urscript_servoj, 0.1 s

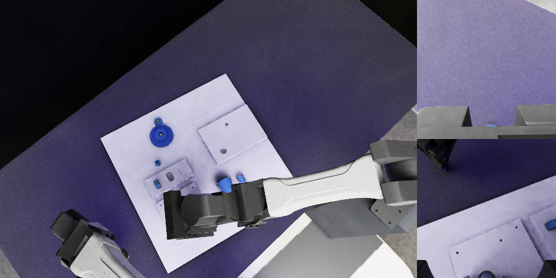R joints 54 126 90 -14 0 0, 311 185 28, 38 53 -75, 81 -59 0, 40. L joints 15 121 89 -65 -27 -104, 357 382 22, -21 40 -89, 89 45 -1, 10. Camera 236 198 880, 22 -20 -95, -68 -73 0
servoj([0.9504, 2.1919, 1.5729, -0.2363, 0.0038, 0.0058]) # right
rq_move(119) # right
servoj([0.2532, 2.1152, 1.5571, -1.1268, -0.4630, -1.8126]) # left
rq_move(222) # left

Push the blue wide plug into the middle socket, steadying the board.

servoj([0.9507, 2.1530, 1.6164, -0.2822, 0.0069, 0.0032]) # right
rq_move(116) # right
servoj([0.2524, 2.1099, 1.5697, -1.1438, -0.4613, -1.8135]) # left
rq_move(255) # left
